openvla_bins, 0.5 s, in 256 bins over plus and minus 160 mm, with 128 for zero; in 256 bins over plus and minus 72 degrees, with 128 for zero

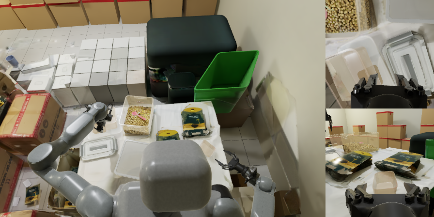R 377 308 1284, -66 -39 63, 71 -60 37, 88. L -404 138 1317, -15 43 89, -17 87 -46, 43. Camera 1346, -2 -54 -84

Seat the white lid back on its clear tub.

128 128 128 128 128 128 253 84 208 172 126 119 98 119
